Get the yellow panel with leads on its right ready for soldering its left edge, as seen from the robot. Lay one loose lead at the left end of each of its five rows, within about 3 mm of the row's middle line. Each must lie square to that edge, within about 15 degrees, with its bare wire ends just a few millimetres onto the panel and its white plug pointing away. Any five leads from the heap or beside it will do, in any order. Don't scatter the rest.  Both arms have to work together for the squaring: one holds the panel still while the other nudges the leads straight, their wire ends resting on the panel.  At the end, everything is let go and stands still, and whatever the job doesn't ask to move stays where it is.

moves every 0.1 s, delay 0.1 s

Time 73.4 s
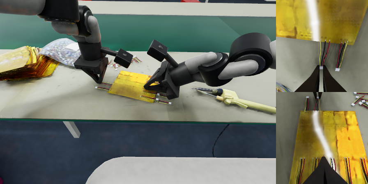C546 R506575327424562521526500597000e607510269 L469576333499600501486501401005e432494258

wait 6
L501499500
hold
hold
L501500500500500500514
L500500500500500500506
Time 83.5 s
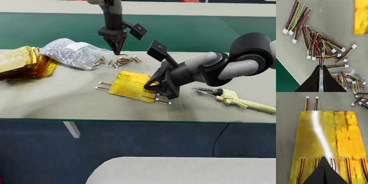C546 R506575326424562521526500597000e607510269 L480569364499600501460500408005e441500282

L486501467500494499495
L489500474500495499495
L490500476500495499495
L490501476501495500495
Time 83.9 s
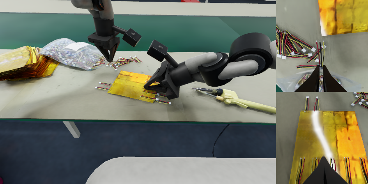C546 R506575326424562521526500597000e607510269 L475569353500600500466500406005e436497273

L492503475500496500495
L493500484500497499495
L495502487500497499495
L496505488
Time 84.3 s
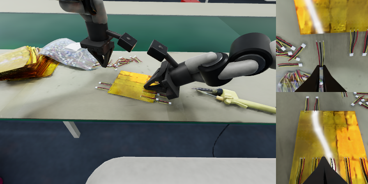C546 R506575327424562521526500597000e607510269 L471570345499600500469500405005e434495266

L498506488
L498504491500498499495
L498504492
L498504494
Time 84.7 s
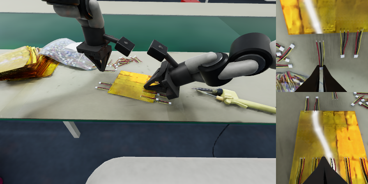C546 R506575327424562521526500597000e607510269 L470571342500600500470500405005e432495263

L500506496
L501508497
L501508497
L500506498
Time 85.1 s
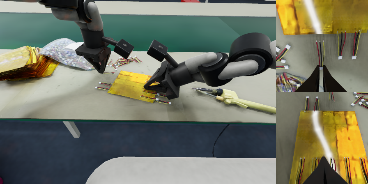C546 R506575327424562521526500597000e607510269 L470572341500600501470500405005e432495262

L500504499
L500503499
L500503499
L500503499
L500504499
L500503498
L501502498
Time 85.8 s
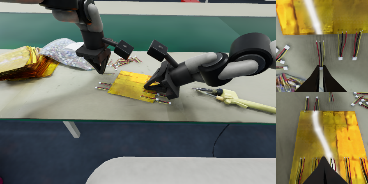C546 R506575327424562521526500597000e607510269 L470573341500600501471501404005e432495263

hold
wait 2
L501502500501501502495
L502503500502504505495
L502503500502506506495
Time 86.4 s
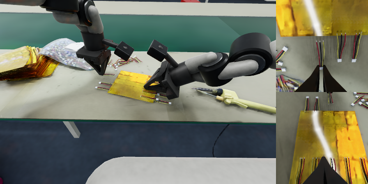C546 R506575327424562521526500597000e607510269 L470575340498600500470500405005e432495263

L503501501503506506495
L502502501503505505495
L502504501502504504495
L501503502501502502495
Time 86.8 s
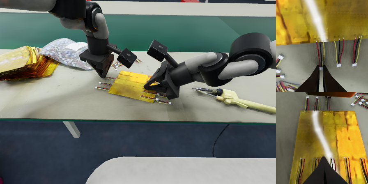C546 R506575327424562521526500597000e607510269 L471576340492600503464500407005e433494264

L501502502501502502495
hold
hold
hold
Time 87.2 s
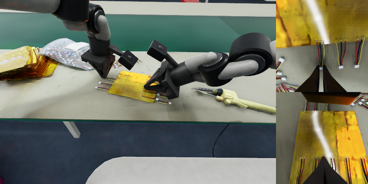C546 R506575327424562521526500597000e607510269 L471576340492600504463501407005e434494264

hold
hold
hold
hold
